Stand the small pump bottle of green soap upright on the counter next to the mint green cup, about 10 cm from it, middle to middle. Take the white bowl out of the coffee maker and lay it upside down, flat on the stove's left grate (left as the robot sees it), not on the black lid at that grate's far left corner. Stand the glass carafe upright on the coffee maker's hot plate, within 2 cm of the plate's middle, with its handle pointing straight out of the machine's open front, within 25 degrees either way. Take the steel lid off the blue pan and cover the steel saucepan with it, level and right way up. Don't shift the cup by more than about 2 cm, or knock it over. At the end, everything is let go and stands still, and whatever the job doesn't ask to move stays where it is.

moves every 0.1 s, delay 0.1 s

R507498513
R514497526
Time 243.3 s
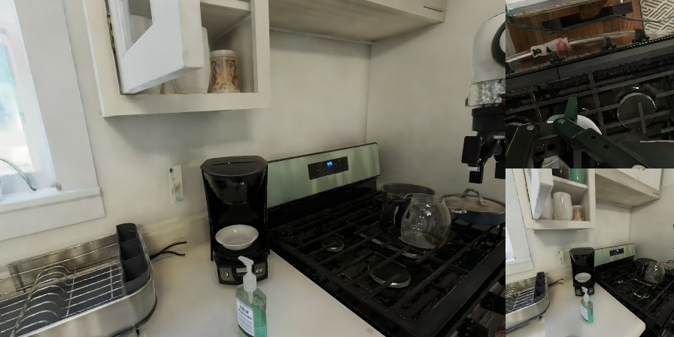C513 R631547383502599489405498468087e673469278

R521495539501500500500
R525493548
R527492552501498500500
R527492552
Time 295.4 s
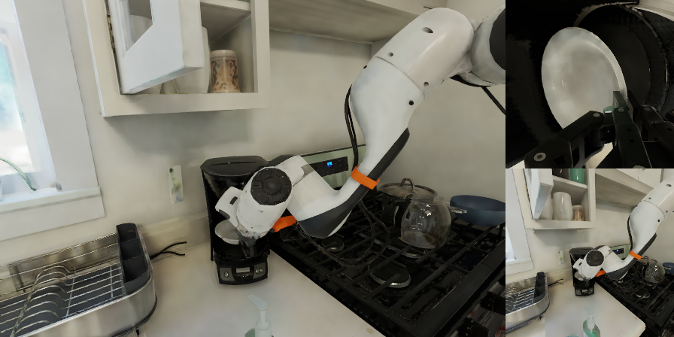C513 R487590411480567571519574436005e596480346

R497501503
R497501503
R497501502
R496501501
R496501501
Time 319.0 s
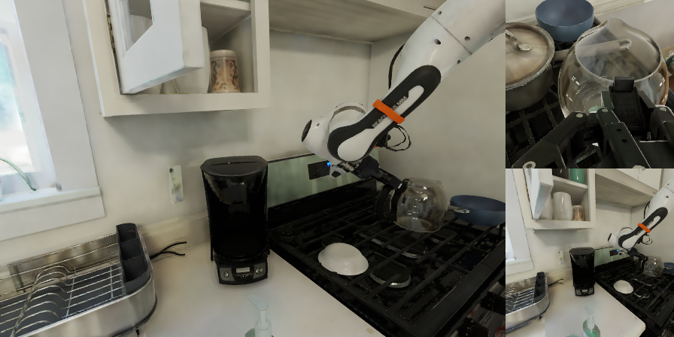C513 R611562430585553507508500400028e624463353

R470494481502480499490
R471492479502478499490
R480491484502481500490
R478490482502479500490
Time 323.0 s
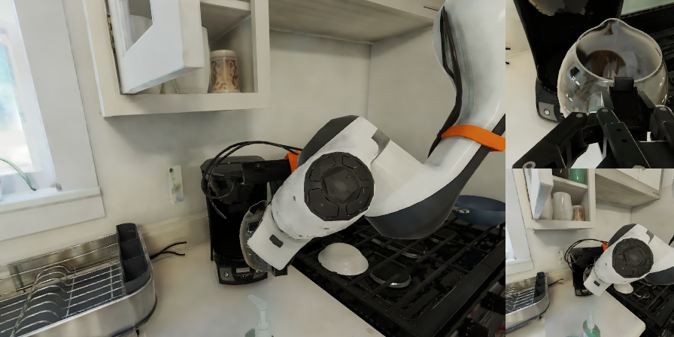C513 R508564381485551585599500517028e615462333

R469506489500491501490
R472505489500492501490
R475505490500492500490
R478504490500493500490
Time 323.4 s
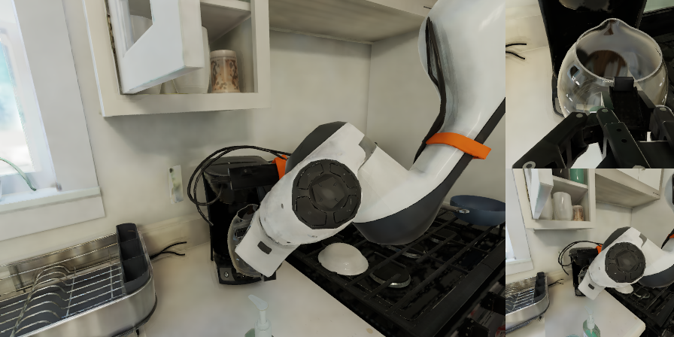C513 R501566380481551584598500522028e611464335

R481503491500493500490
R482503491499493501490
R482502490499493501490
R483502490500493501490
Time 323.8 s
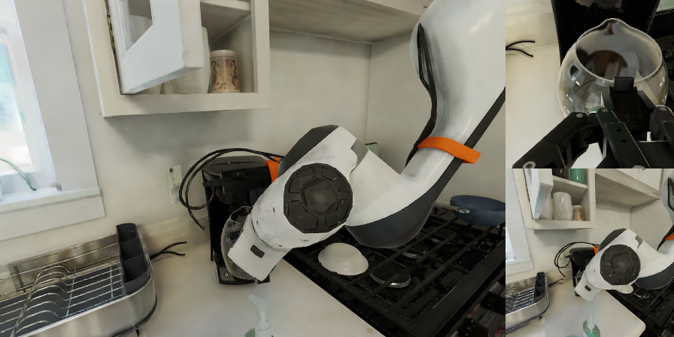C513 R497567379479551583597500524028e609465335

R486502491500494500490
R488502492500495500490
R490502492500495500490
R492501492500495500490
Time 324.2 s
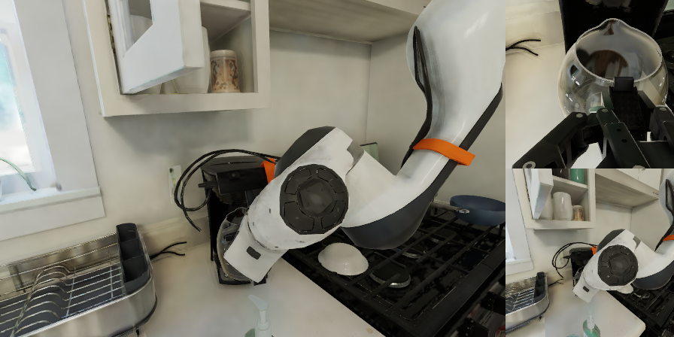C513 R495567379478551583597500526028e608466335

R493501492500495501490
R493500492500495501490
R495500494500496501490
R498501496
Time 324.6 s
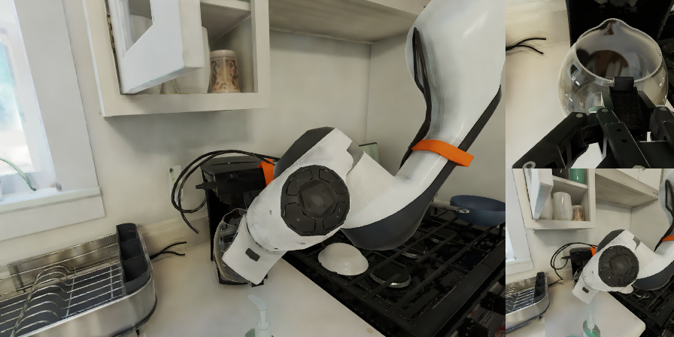C513 R493567378476551582596500528028e607466335

hold
R502501501
R503501502
R503500501
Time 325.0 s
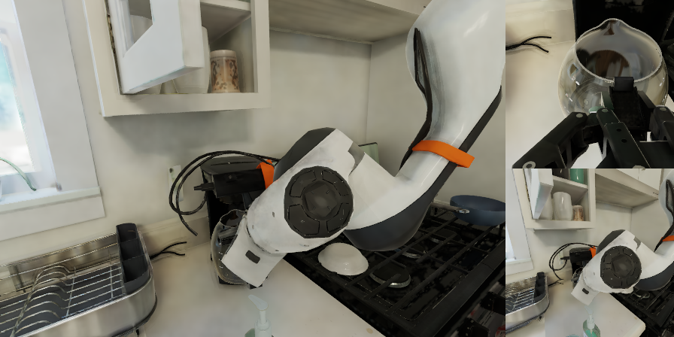C513 R493567377474551582595500530028e607466335

R502499500
R502498500
R501498499
R501498500
R499499511500501500490
R497500523500502500490
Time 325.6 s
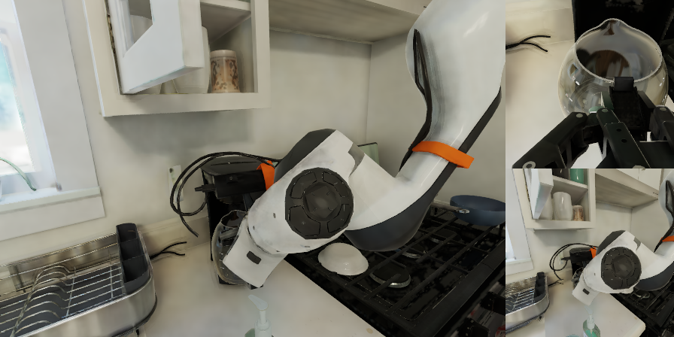C513 R493568377474551582595500530028e607466335

R495500533
R492501538
R490502540
R489503540
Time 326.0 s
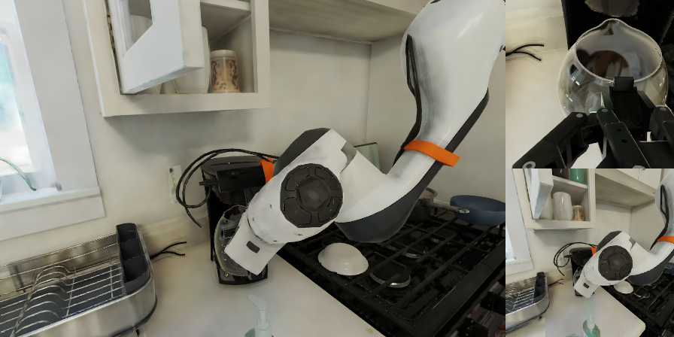C513 R493567385475550583596501528028e607467337

R488505540
R488505540
R487505540
R487505538
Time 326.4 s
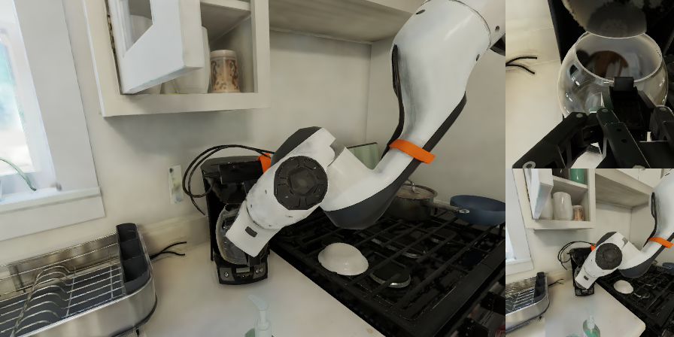C513 R493567397475550583596501528028e607468340

R488505529
R488505525
R488505522
R488505520
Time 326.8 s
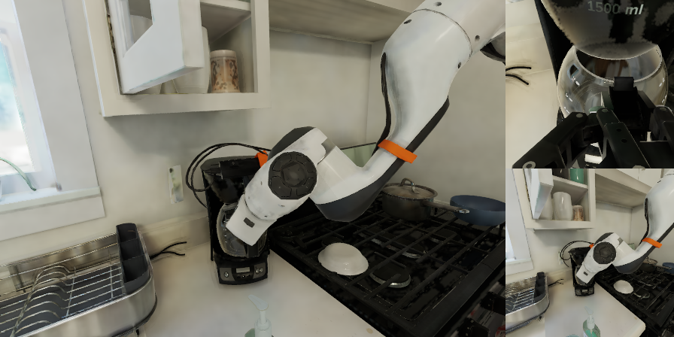C513 R492567405476550583596501528028e606469343

R489505519
R490506517
R490507516
R490508515
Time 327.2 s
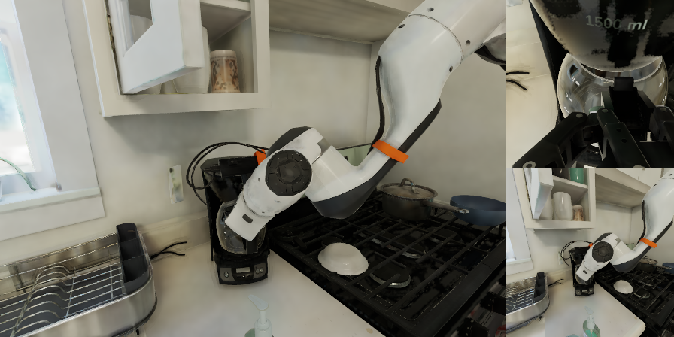C513 R491567409475550583596501528028e606470345

R490509514
R490510513
R491509511
R491507509
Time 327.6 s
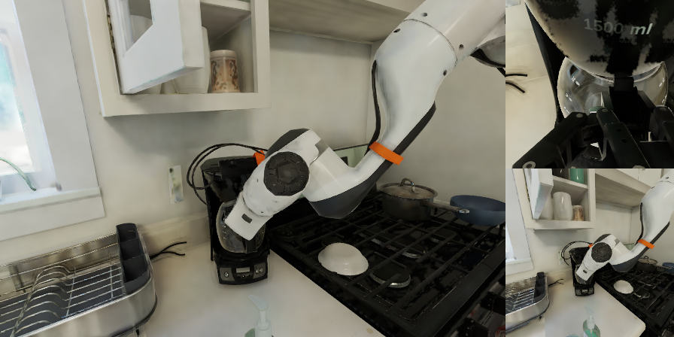C513 R490568412475550583596501528028e605471346

R492506507
R492505506
R492504506
R492504506
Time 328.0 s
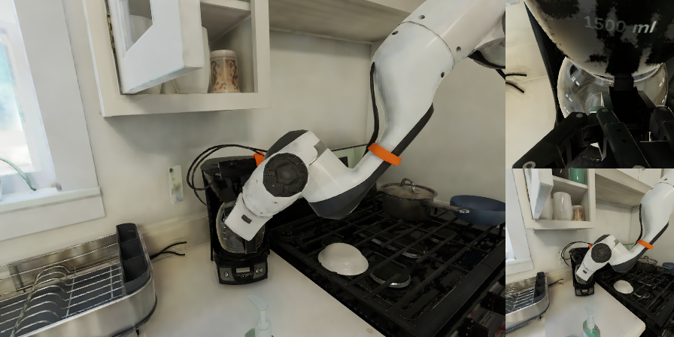C513 R490569412475550583596501528028e604472346

R493504506
R495504504
R497503501
R498501498
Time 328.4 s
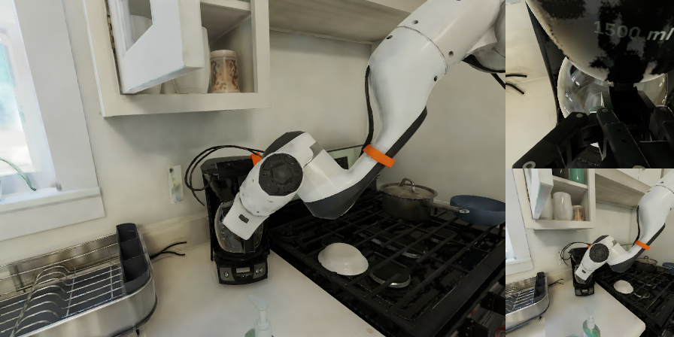C513 R489570414476551582596500528028e603473347

R500500497
R501499498
R502498499
R503499500
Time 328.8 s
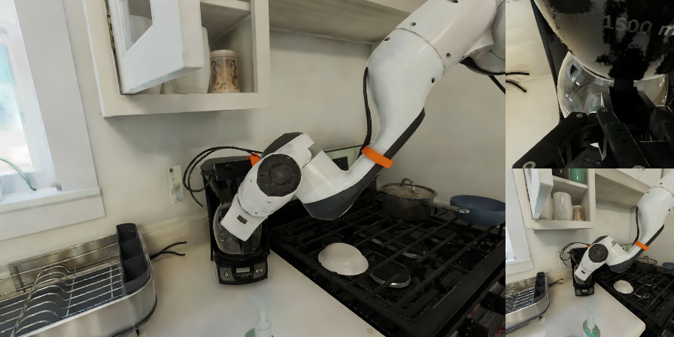C513 R488570414475551582596500529028e603473348

R503499501
R503499500
R502499500
R502499499
R502499499
R502499499
R502499499
R502499499500501500527
R502499499500501500527
R502499499500501500527
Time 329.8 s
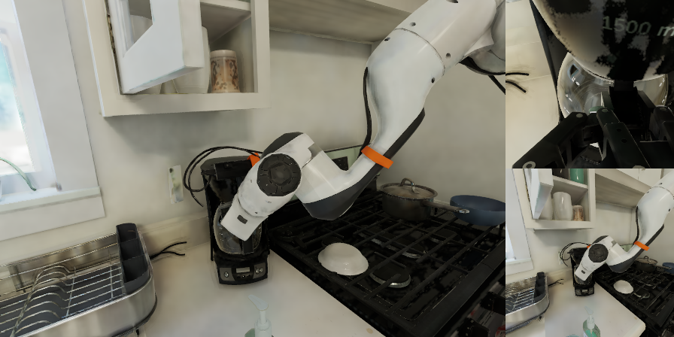C513 R488570414475551582596500529033e603473348

R502501499500501500518
R503505499499501499509
R503507498
R503507498
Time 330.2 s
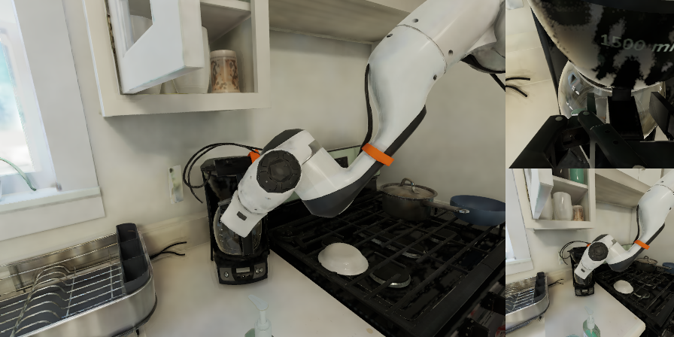C513 R488568414475551583596501528055e604473348

R502507498
R501505499
R500504499
R499503500
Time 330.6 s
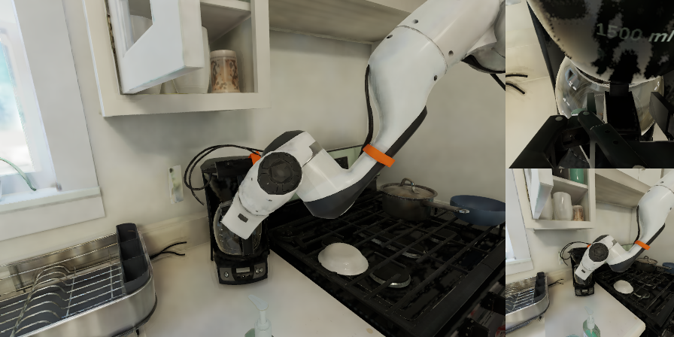C513 R489569414476551582596500528055e604473348

R499502500
R502498486500500500515
R506494472500500500515
R507492471501500500511
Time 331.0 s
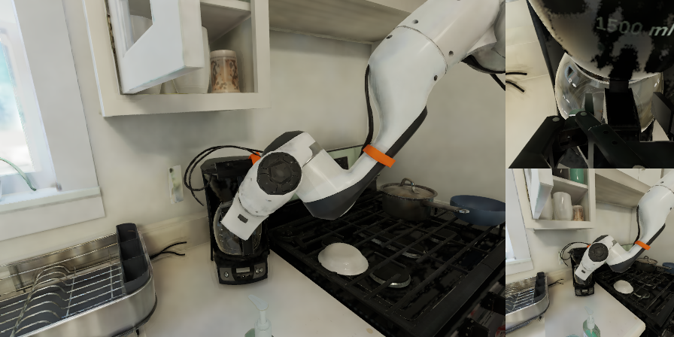C513 R489570412476552582596500528064e604473347

R511484467501500501519
R513478470501500501517
R515475472501501502514
R514479481
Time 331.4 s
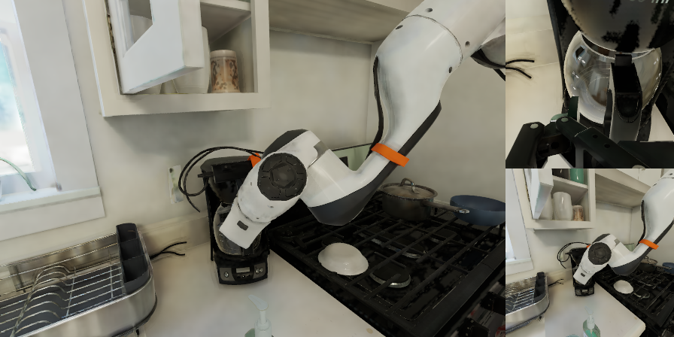C513 R489568402476552582596499528086e605471344

R514469483
R513460484
R511465488
R509473492
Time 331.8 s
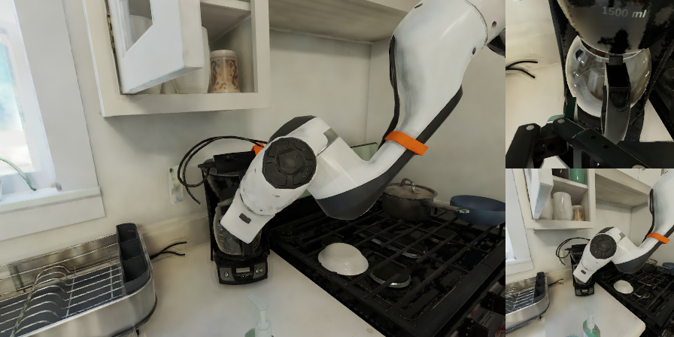C513 R491561397477552582596500527088e608467341

R509485497
R508493500
R506496500
R505495501
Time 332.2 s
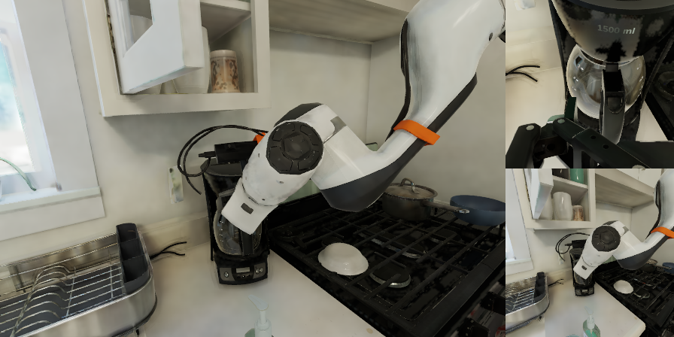C513 R492557395477552582596500527088e611465339

R504494501
R503494501
R503496501
R502499501
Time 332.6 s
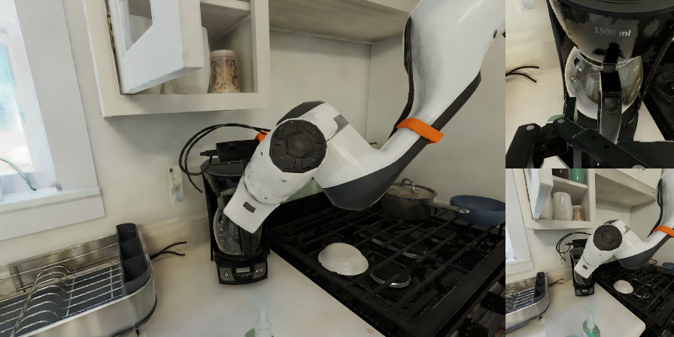C513 R493556395476551583596500528088e612464338

hold
R499502501
R498502500
R498501500
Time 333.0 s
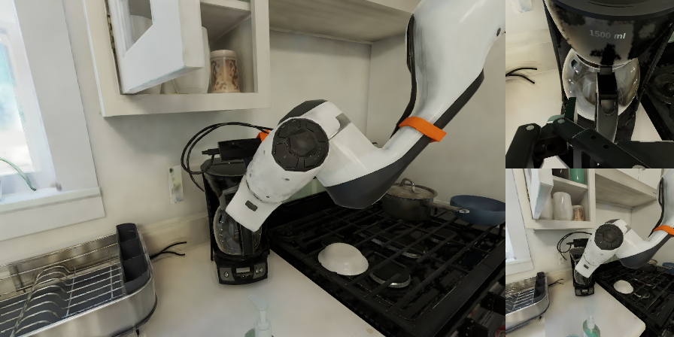C513 R494555396477551583596500527088e613464338

R497501499
R497501499
R497501499
R497501499
R497501499
R497501499
R497501499
R498501500
R498501500
hold
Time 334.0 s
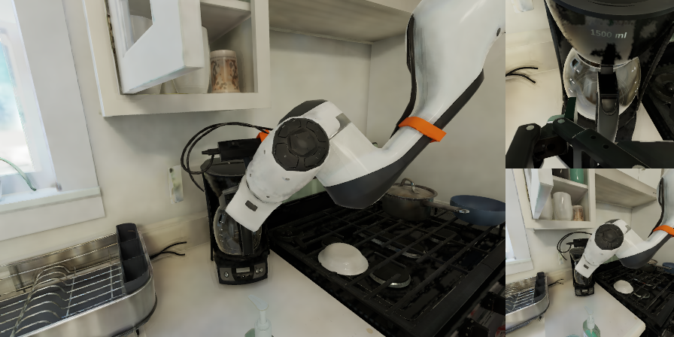C513 R494556396476551583596500528088e613464338

hold
hold
hold
hold
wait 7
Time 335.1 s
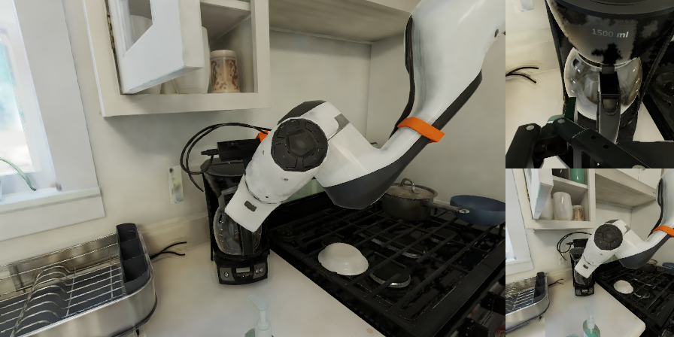C513 R493556396476551583596500527088e612464338

done
